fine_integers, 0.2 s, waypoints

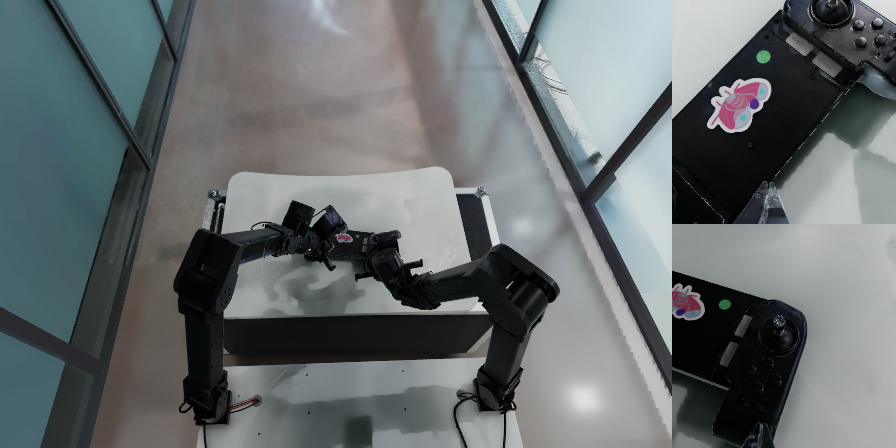R 346 -97 76, 75 12 -65, 16 -99 0, 0. L 393 36 71, 31 -54 -78, -87 -49 0, 0. Camera -158 35 1041, 54 -1 -84, -4 -100 -1
34648,-9723,7646,-27841,-2266,-12891,0,39262,3585,7145,23255,-13548,8119,0

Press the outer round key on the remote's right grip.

37948,-9597,7039,-27786,-2426,-12888,0,41906,3139,5565,23306,-13528,8044,0
